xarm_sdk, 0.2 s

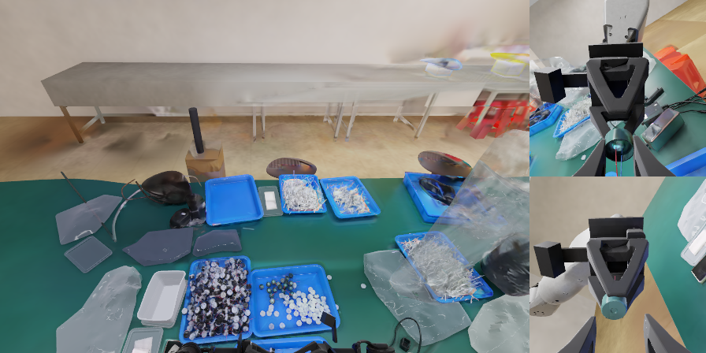R 317 -18 304, 0 100 1, 48 1 -87, 32. L 315 23 306, -1 -100 0, -86 0 -52, 18. Base. Camera 155 60 991, 78 -1 -62, 0 -100 1
right.set_servo_cartesian([316.9, -17.9, 304.1, -89.6, -29.0, -0.2])
right.set_gripper_position(306)
left.set_servo_cartesian([314.6, 23.1, 306.3, -89.8, -59.0, 179.5])
left.set_gripper_position(174)
base.move(0.0, 0.0, 0.0)

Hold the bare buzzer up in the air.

right.set_servo_cartesian([316.9, -17.9, 304.1, -89.5, -28.9, -0.2])
right.set_gripper_position(312)
left.set_servo_cartesian([313.6, 17.6, 304.4, -89.6, -59.2, 179.4])
left.set_gripper_position(119)
